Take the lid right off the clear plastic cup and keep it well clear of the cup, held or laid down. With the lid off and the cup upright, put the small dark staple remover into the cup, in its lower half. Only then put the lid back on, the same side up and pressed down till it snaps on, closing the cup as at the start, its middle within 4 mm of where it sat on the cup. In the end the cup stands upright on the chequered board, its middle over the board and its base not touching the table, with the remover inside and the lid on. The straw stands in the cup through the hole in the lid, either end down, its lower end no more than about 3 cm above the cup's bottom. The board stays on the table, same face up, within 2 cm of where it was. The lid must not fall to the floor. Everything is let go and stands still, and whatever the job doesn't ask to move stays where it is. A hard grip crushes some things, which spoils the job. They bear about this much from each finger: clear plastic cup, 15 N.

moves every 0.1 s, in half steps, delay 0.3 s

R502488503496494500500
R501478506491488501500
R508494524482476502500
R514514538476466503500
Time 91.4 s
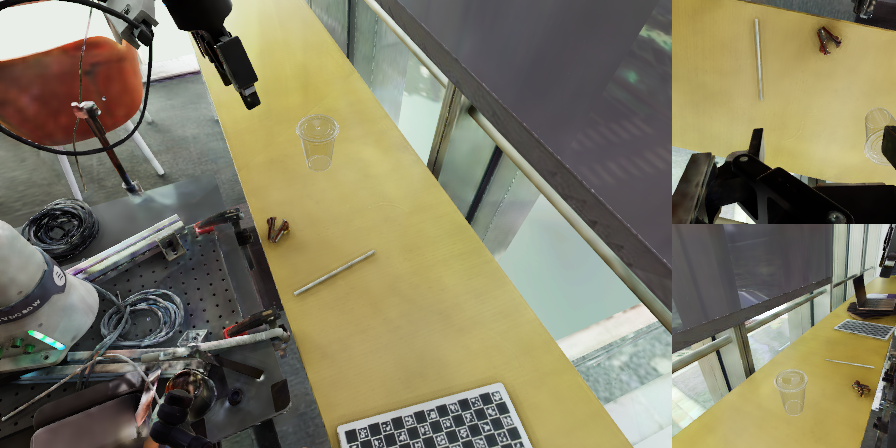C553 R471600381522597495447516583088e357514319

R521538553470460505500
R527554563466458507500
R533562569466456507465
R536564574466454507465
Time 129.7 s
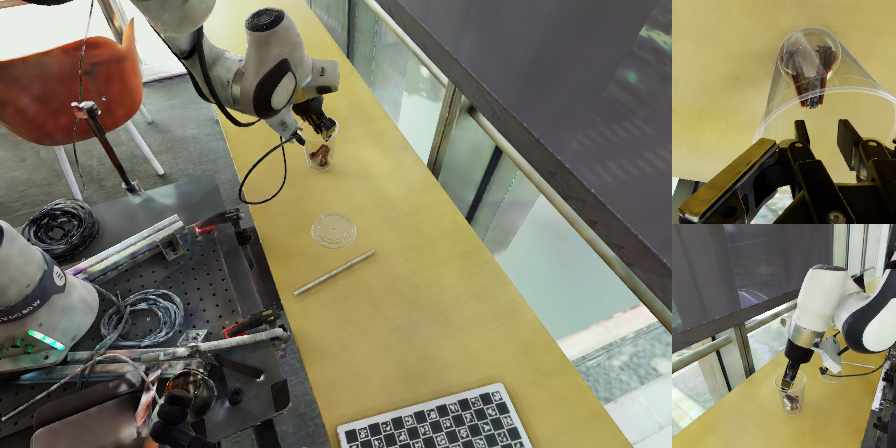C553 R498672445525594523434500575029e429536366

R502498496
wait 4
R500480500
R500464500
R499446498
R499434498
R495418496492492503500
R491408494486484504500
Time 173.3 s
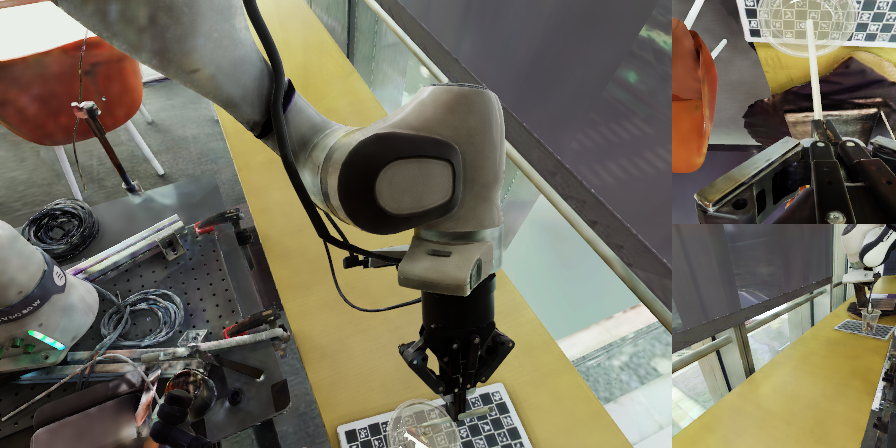C553 R540630279505577437597511521004e431526337

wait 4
R500500493
R501500483
R499504484
R502510487
R503512493
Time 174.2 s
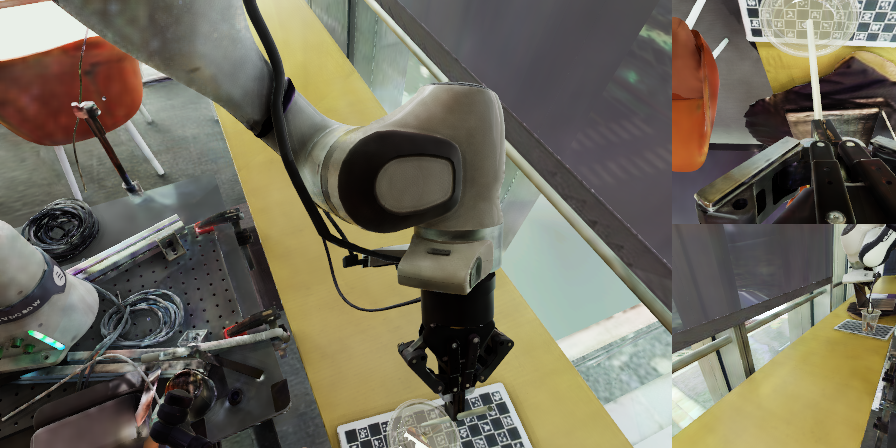C553 R540630279504577437597512521004e431526337

R502512496
R503512498
R503510498
R503510498
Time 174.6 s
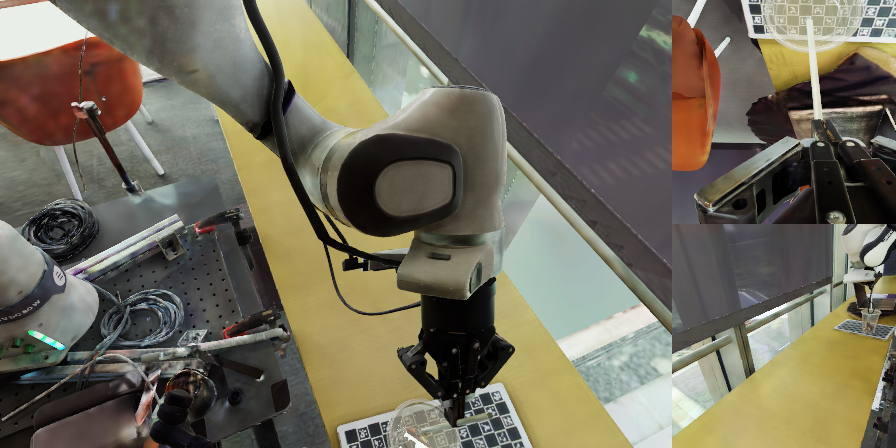C553 R539630278503577436597512520004e431526337

R503510498
R503510498
R503508498
R504506500
R504504502
R502502503
hold
R499504503
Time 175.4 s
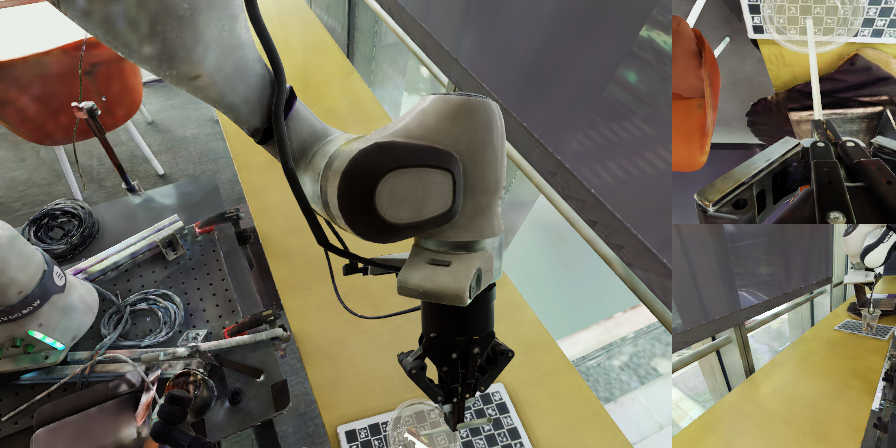C553 R540631277504577436597512520004e432527337

R498506501
R497508502
R496512500
R496514500
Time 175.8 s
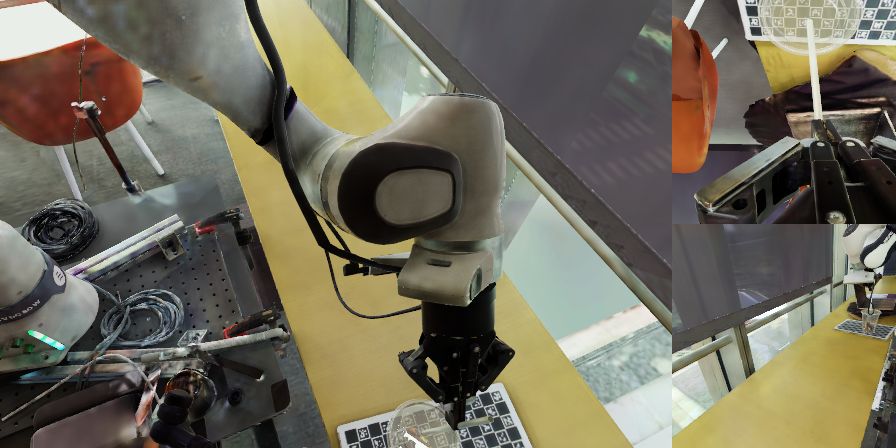C553 R540632277504577437597511521004e432527337

R496514500
R496514500
R496516500
R496516500
